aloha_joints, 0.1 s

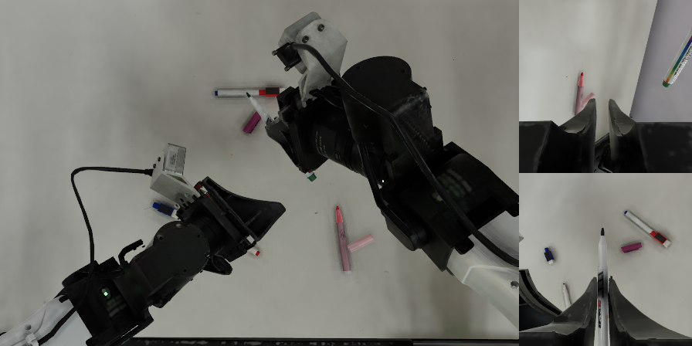R joints 34 87 64 -13 -15 6, 327 -32 188, 52 66 -55, 66 -71 -23, 9. L joints -55 84 32 21 -10 -85, 230 -24 114, 65 -59 -48, 23 -46 86, 9. Camera 163 -14 736, 18 0 -98, 1 -100 0
[-0.957, 1.467, 0.563, 0.372, -0.181, -1.486, 0.10, 0.593, 1.512, 1.112, -0.231, -0.266, 0.107, 0.10]

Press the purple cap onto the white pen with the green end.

[-0.850, 1.601, 0.861, 0.051, -0.123, -1.040, 0.27, 0.364, 1.684, 1.360, -0.695, -0.555, -0.325, 0.00]
